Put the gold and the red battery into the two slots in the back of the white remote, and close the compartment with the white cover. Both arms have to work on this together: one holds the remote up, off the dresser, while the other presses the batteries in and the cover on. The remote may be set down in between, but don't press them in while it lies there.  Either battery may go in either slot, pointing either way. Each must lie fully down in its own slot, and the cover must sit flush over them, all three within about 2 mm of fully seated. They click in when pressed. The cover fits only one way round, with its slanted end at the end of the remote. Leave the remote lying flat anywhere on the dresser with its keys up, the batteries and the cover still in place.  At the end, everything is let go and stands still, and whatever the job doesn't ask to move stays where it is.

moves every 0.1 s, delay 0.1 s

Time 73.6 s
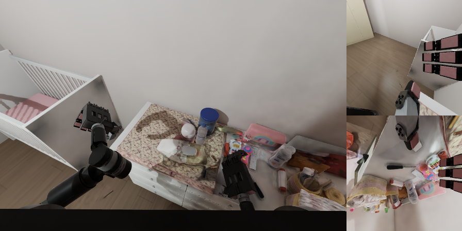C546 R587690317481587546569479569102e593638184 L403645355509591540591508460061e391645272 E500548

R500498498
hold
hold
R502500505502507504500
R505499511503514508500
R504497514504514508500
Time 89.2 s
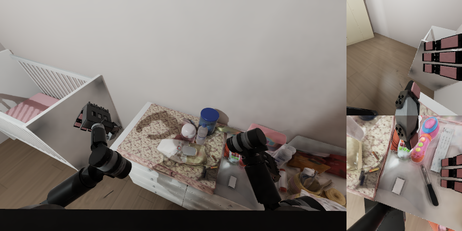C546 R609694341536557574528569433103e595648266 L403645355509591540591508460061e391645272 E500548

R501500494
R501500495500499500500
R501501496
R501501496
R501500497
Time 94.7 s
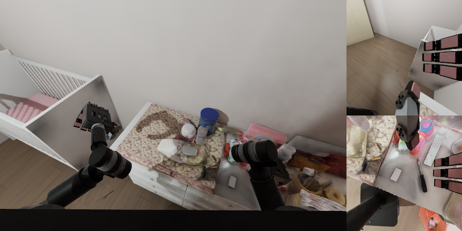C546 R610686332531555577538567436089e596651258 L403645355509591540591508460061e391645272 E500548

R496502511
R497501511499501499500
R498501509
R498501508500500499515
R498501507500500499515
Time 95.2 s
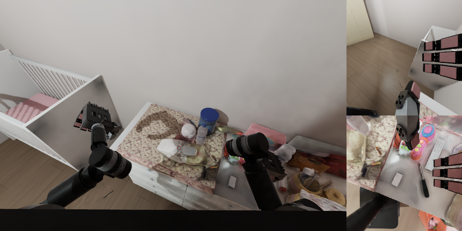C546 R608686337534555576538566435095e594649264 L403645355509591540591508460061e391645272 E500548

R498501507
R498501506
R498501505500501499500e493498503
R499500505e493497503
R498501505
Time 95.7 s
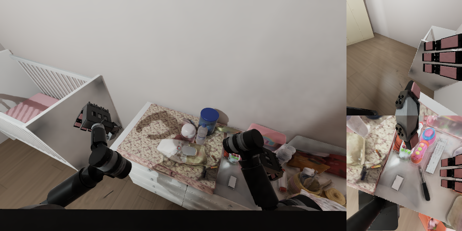C546 R608687341535555576538566435104e592648266 L403645355509591540591508460061e391645272 E500548

R499501504
R499500503
R499500504
R499501504500500499500
R499501503
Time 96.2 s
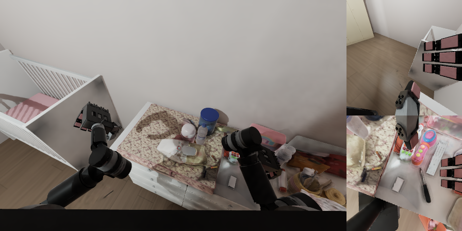C546 R607687343536555576538565435103e591647268 L403645355509591540591508460061e391645272 E500548

R499500502
R499500502
R499501502
R500501502
R500500503
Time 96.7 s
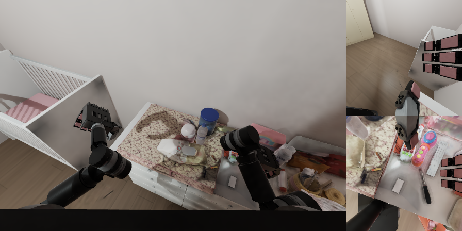C546 R607687344536555576539565435103e590646269 L403645355509591540591508460061e391645272 E500548

R499500503500501499500
R499501502
R499501502
R499500502
R499500502
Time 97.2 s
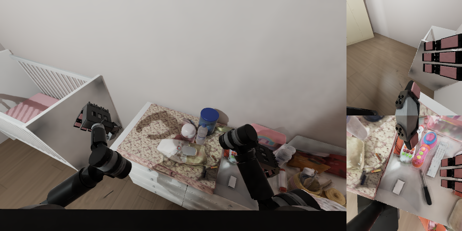C546 R606687345537554575539565434103e590646271 L403645355509591540591508460061e391645272 E500548

hold
hold
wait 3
R500501501
R500502501
R500503501
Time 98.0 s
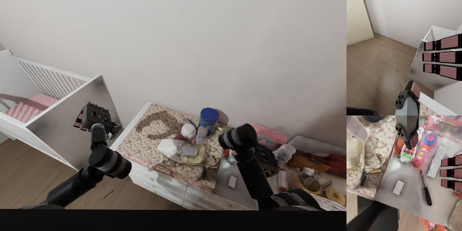C546 R606687346537554575539565434103e589646271 L403645355509591540591508460061e391645272 E500548

R500503501
R500502501
R500502501
R500503500
R500503500
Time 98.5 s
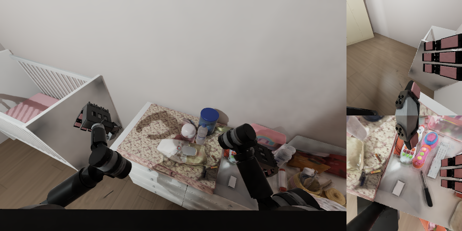C546 R606688346537554575539565434103e589645271 L403645355509591540591508460061e391645272 E500548

R500503501
R500503501
R500503501
R500502501
R499502500
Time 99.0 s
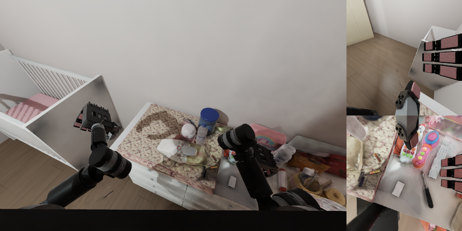C546 R606690347537554575539565434103e589645271 L403645355509591540591508460061e391645272 E500548

R499503500
R500503501
R500502501
R500502501
R500503501
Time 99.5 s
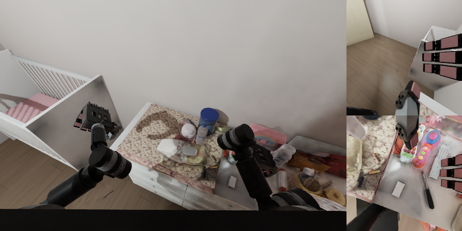C546 R606691347537554575539565434103e589645271 L403645355509591540591508460061e391645272 E500548

R500503500
R500503500
R500503501
R500502501
R500502501
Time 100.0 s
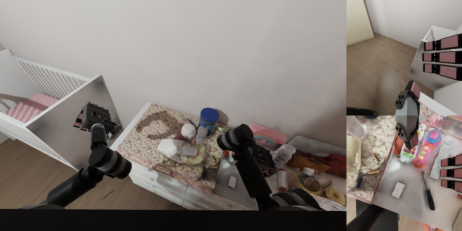C546 R606692347537554575539565434103e589645271 L403645355509591540591508460061e391645272 E500548

R500502501
R500503500
R500503500
R500503500
R500503500
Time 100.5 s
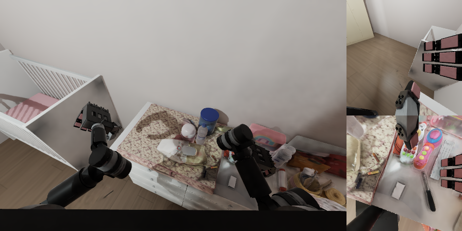C546 R606693348537554575539565434103e589645271 L403645355509591540591508460061e391645272 E500548

R500503500e505501502
Re505501502
R501501501
R500502500
R500503500
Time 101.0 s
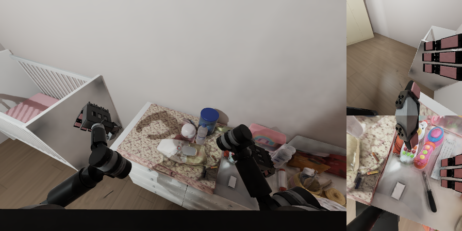C546 R606694348537554575539565434103e590645272 L403645355509591540591508460061e391645272 E500548

R500503500
R500503500
R500500500
R500500500
hold
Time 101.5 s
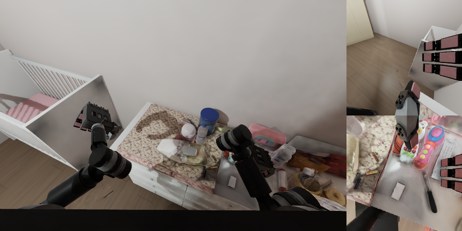C546 R606695348537554575539565434103e590645272 L403645355509591540591508460061e391645272 E500548

hold
R500502500
R500502500
R500502500
R499503499
R499504499
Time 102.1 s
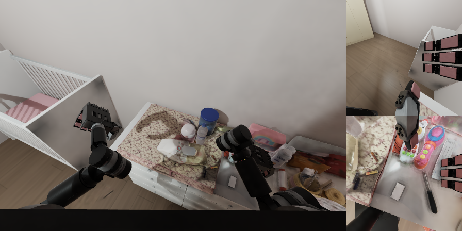C546 R606696348537554576539565435103e590645272 L403645355509591540591508460061e391645272 E500548

R500503500
hold
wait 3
R500501496500500499500
R501501494500499499500
R501501494
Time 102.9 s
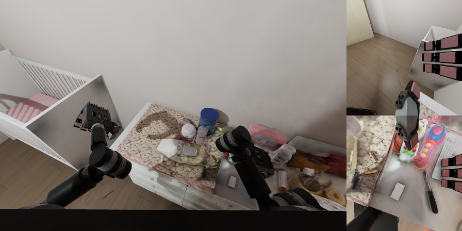C546 R606696347537554576539565435103e590646271 L403645355509591540591508460061e391645272 E500548

R501501494501499500500
R501502494
R501502495
R501501496499499500500
R501501496
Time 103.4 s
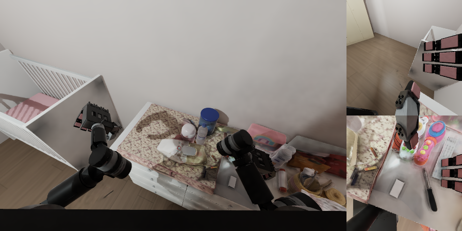C546 R606696344536553577541565436103e591648267 L403645355509591540591508460061e391645272 E500548

R501501497
R500501497500499500500
R500501497
R501501497
R501501497
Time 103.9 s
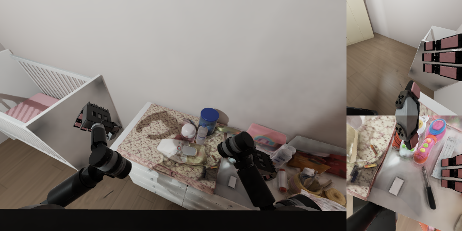C546 R606696342535554577541565436103e592648265 L403645355509591540591508460061e391645272 E500548

R500501497500499499500
R500501497
R501501498
R501501498
R501501498
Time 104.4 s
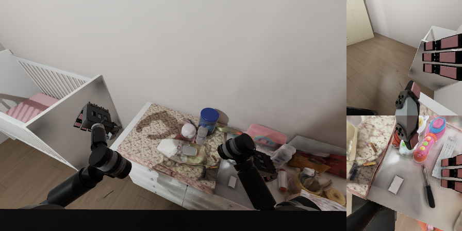C546 R606696341534553577542565437103e592649264 L403645355509591540591508460061e391645272 E500548

R501501498500499500500
R500501497
R500501497
R501501498
hold
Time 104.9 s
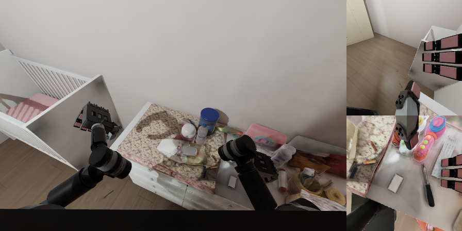C546 R607696340534553578543565437103e593650263 L403645355509591540591508460061e391645272 E500548

hold
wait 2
R500502500
R500503500
R500503500
R499503500
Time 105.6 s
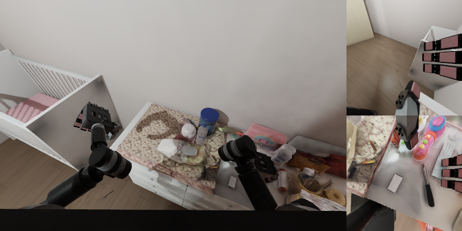C546 R607697340534553578543565437103e593650262 L403645355509591540591508460061e391645272 E500548

hold
hold
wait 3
R501501496500499500500
R502501493500498500500
R502501492500498500500
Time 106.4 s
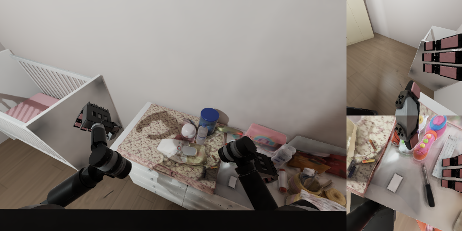C546 R607697339533553578544565438103e593650261 L403645355509591540591508460061e391645272 E500548

R501501492
R501501493500498500500
R501501494
R501501495
R501501496
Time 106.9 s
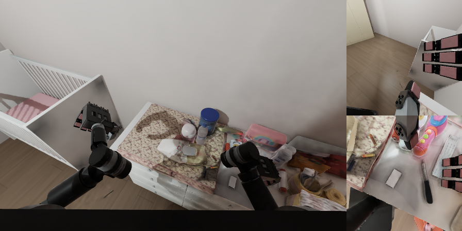C546 R607698335531553579546565439103e595652256 L403645355509591540591508460061e391645272 E500548

R501501496499499500500
R501501496
R501501496500499500500
R501501496
R501501496
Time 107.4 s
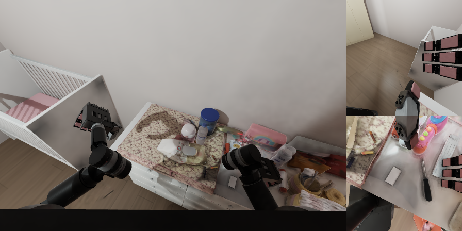C546 R608698333530553579546565440103e596653254 L403645355509591540591508460061e391645272 E500548

R500501497500499500500
R500501497
R501501497
R501501498
R500501498
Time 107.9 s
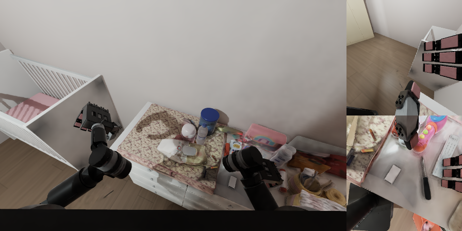C546 R608698332529553580547565440103e597653252 L403645355509591540591508460061e391645272 E500548

R500500497500499501500
R500500497
R501501497
R501501497
R500501497500499500500
